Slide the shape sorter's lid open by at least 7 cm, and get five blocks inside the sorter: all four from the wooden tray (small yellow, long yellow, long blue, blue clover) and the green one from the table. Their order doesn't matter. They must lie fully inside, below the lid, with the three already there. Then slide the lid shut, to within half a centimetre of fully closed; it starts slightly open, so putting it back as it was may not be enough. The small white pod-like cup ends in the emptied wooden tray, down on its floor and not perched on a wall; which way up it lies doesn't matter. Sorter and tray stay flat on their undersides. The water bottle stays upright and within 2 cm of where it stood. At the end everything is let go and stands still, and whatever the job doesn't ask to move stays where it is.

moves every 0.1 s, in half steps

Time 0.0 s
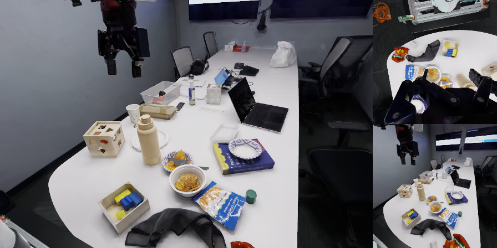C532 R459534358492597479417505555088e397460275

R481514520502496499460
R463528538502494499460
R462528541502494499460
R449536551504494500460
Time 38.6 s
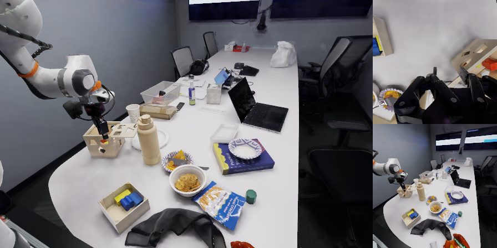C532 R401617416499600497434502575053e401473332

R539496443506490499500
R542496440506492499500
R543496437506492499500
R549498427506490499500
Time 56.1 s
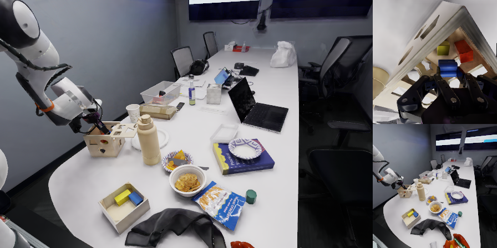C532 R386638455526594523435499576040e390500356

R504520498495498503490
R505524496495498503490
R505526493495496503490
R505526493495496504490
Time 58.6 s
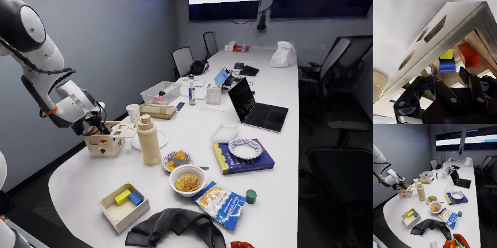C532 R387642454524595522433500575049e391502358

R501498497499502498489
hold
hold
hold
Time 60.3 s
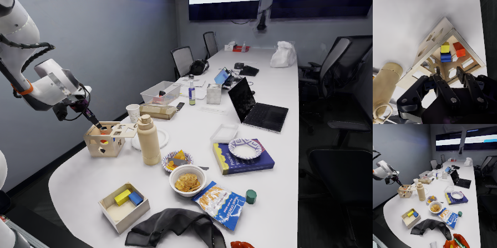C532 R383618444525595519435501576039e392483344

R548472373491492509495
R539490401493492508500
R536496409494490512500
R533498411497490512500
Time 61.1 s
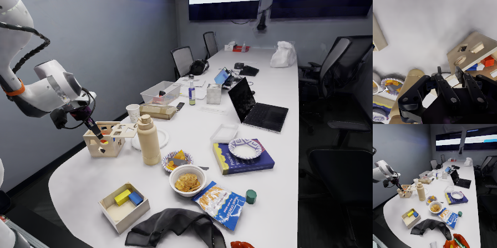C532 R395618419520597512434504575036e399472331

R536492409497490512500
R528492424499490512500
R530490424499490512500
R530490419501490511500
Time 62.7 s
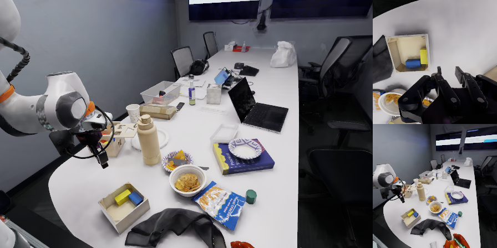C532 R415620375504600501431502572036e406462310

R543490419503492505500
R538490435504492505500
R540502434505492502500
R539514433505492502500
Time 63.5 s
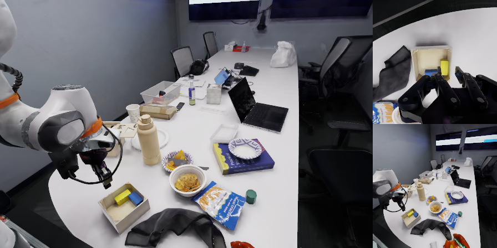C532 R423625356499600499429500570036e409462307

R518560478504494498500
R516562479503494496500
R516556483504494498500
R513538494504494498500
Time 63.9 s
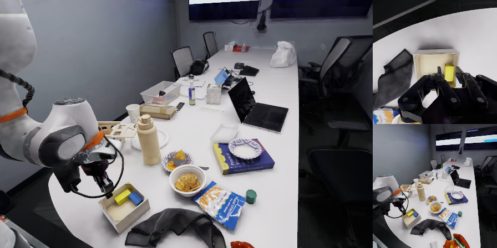C532 R424633352499600498429501570036e412465317

R513532500504494498500
R513526509504494498500
R511524513505494497500
R511524513506494499500
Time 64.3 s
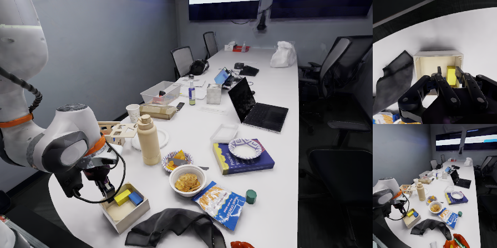C532 R424637351500600497429502570036e414468323

R510524511506494499500
R509524509506494499500
R509522509506494499500
R507516510506494499500
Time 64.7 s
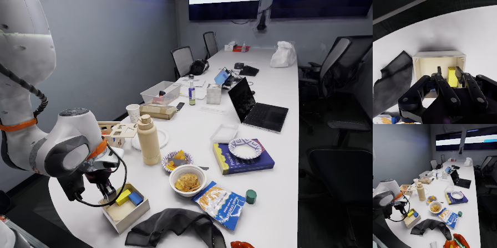C532 R425640351500600497429502570036e415471327

R505510511506494499500
R506504513506494499500
R506500513506494499500
R506498513506494499500
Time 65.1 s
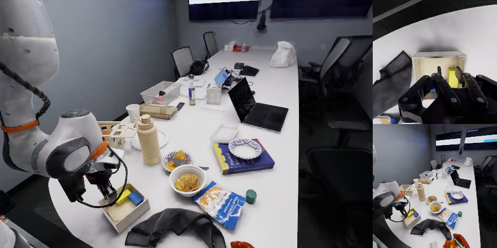C532 R425641351500600498429502570036e416472329

R505498511506494499500
R505500506504496500500
R504500503
hold
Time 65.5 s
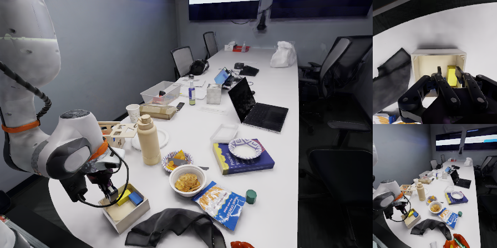C532 R425641352500600500428500569036e416472329

hold
hold
hold
hold
hold
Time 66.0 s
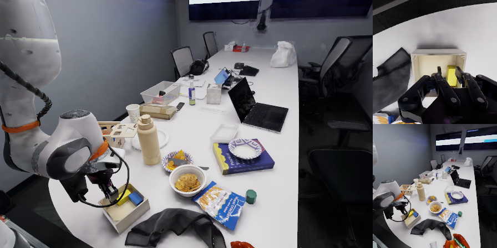C532 R425641352500600500427500568036e417472329

hold
hold
R500522500
R500544500
R500568500
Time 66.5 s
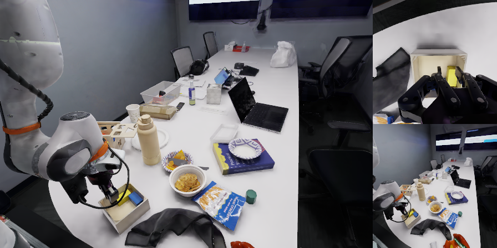C532 R425642352500600501427500568036e418474332

R500584500
R501582502
R499574503
R500550504
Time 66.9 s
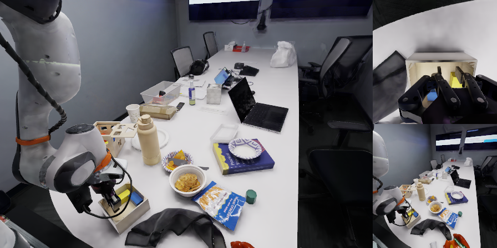C532 R425652351500600500427500568036e421484342

R499530507
R507514510
R514506515
R519502511
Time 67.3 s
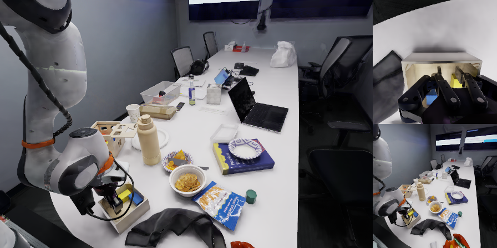C532 R426655353500600500427500568036e423487345

R524500504
R525502497
R528502493
R531502492
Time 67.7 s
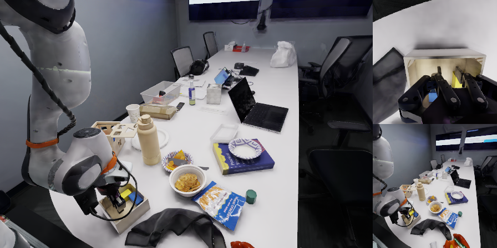C532 R428655353499600501428499569036e425487344

R533502491
R535502490
R535502490
R533502491
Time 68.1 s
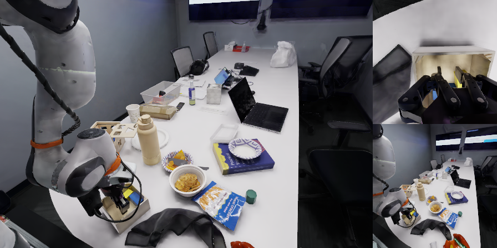C532 R432655352500600501428499569036e428487342

R533502491
R525502492
R519502493
R511484495
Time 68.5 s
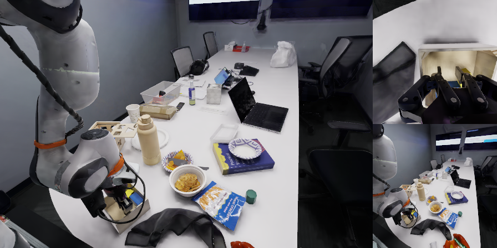C532 R435655351500600502428499569036e430487341

R505466496
R494454512497488499500
R487446524497480499500
R481450534497474499500
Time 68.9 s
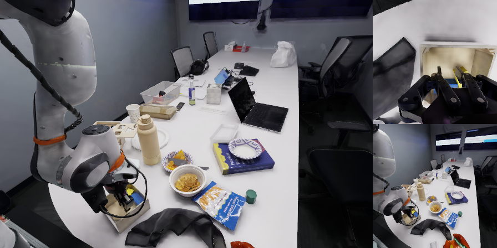C532 R435652353499600501424499565036e428484339

R478458533497474499500
R478468528497478499500
R483476524497482499500
R488484517497486499500
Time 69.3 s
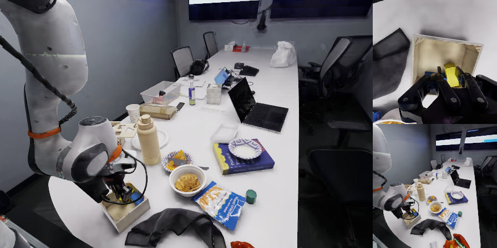C532 R432648358499600501418499557036e424480337

R491492513497488499500
R492500511497490499500
R492504511497490499500
R492510511497490499500
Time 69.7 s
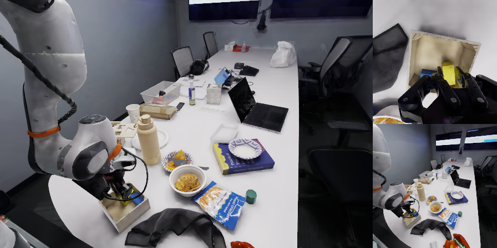C532 R431648360500600502416499554036e423480337

R493510508496492500500
R495508504496496500500
R496506502
R496504502
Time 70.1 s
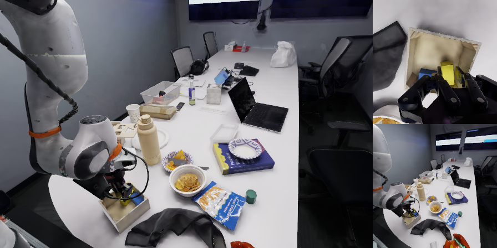C532 R431649360499600501415499552036e423481338

R496504500
R496502500
R496502500
hold
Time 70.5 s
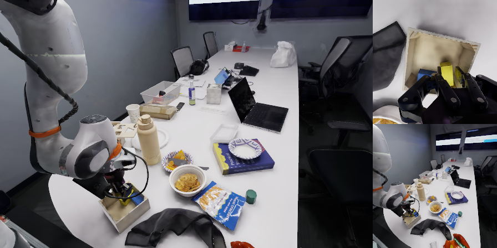C532 R430649361499600500414499551036e423481338

hold
hold
R504500498
hold
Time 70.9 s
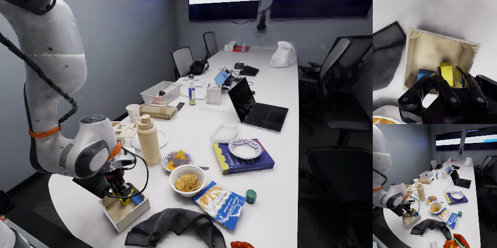C532 R430649360499600500414500551036e422481338

hold
hold
hold
hold
R500508500500490500500
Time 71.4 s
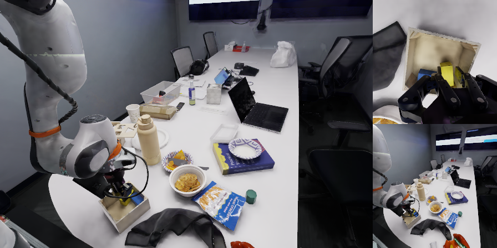C532 R430649360500600500414500551036e422481338

R500514500500482500500
R502514499502480499500
R503518501502482499500
R504518503502484499500
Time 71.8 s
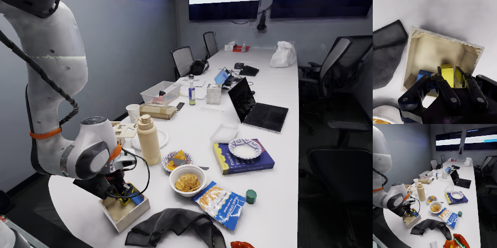C532 R430651360500600498411501546036e422482340

R503520505504484500500
R503520507504486500500
R503516505504488500500
R503510505504490500500
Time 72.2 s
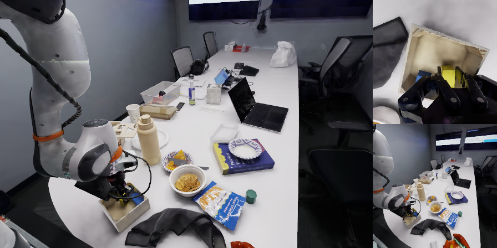C532 R431653359500600497410501543036e422484342

R501504506504492500500
R499502507506492499500
R501500506506492499500
R501500506506494499500
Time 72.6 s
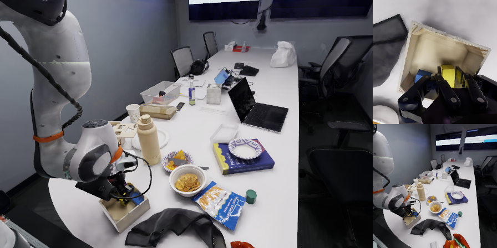C532 R431654360500600498409501542036e422485343

R499500503504496500500
hold
hold
hold
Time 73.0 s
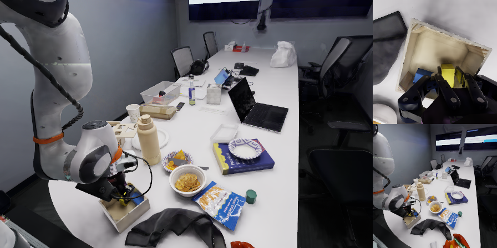C532 R431654361501600500408501540036e422486343

hold
hold
hold
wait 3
R502498499500500500464
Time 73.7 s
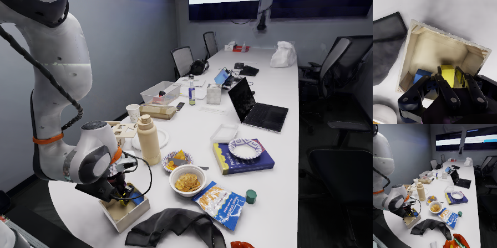C532 R430654360501600500408500540035e422486343

R502498499500500500464
R502498499500500500466
R502498499500500500472
R500498500500500500472
R500498500500500500472
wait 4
R493474486495500503490
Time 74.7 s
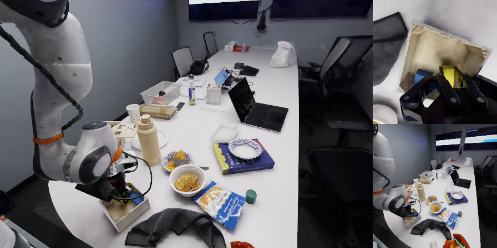C532 R431654360501600500409500540028e422485342

R487450468491500504490
R484404466488500503490
R483364468488500503490
R478336495490502498490
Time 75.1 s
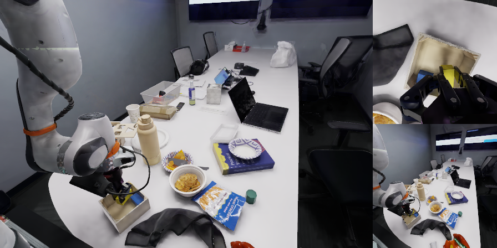C532 R430644357499600495409501540028e419476332

R475322517493502495490
R462334549497508493490
R444352573498514492490
R434394585499516494490
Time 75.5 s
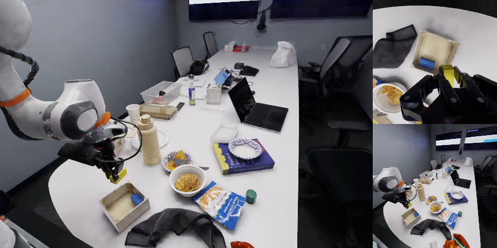C532 R427622364503600494409505541028e409462308

R434430589499518498490
R438458592498518501490
R451480570496516502490
R450492575495516503490
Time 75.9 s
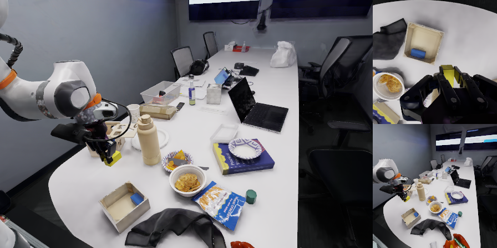C532 R421613375504600496411506545028e405460303

R446498581495518504490
R439502594495520504490
R445506580495516504490
R441508581495516504490
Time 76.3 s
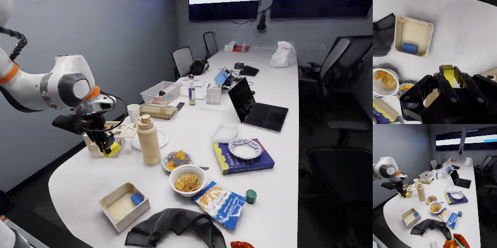C532 R416611385504600497413505550028e405461307

R439510585494518505490
R434508594495520504490
R441508580494516505490
R438510583494516505490
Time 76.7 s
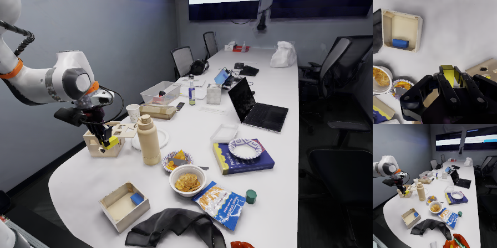C532 R411610396503600498416504554028e405463313

R437510586494518505490
R430508595495518504490
R436510579495516504490
R434512580495516504490
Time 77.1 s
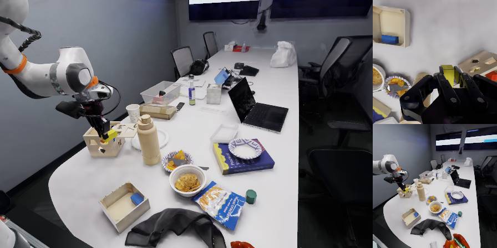C532 R406609407503600499419503558028e404466319

R433512583494518505490
R429510592494518505490
R435512578494516505490
R432512581495516504490
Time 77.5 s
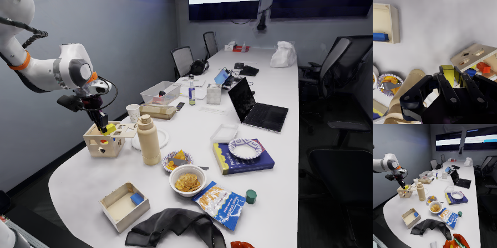C532 R402608417503600499422502562028e404469326

R432514584495518504490
R426512591495518504490
R434514576494516505490
R432518579494516505490
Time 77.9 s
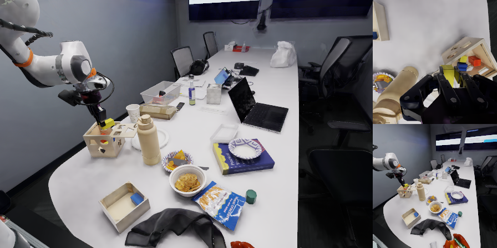C532 R396606428502600501425501566028e403472332

R431520582494516505490
R424522592495518504490
R430522576495516504490
R433544572494516505490
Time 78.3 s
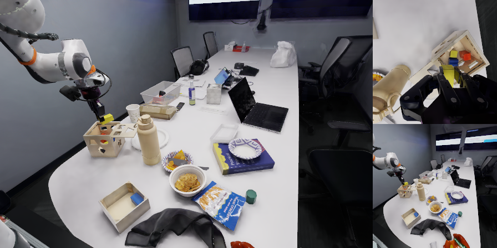C532 R391606439501600502428500570028e401477338

R435564569494514505490
R435580573494516505490
R442572559493514503490
R449586542495512503490
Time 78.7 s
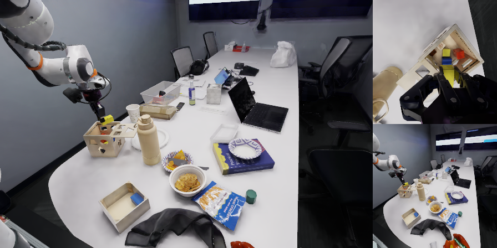C532 R387613447500600502431499572028e400484346

R457598530495510503490
R461606521495508503490
R466592521496508502490
R467588518498506501490
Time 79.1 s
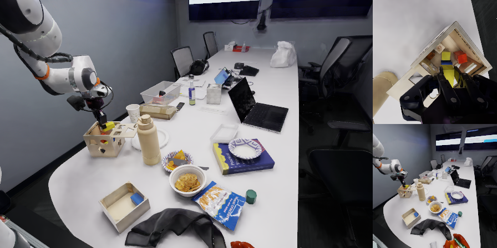C532 R386623448500600499432500573029e399491351

R467580518500506500490
R468578513500506500490
R472580511498506501490
R475576508498506501490
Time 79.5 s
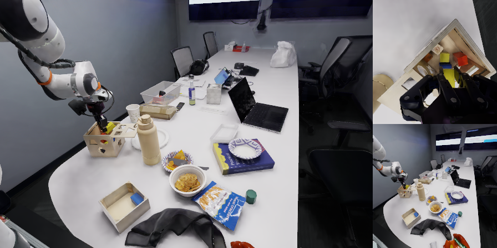C532 R385629449500600500432500573029e399495354

R477572507498506501490
R476558509500506500490
R474546510500506500490
R472540511
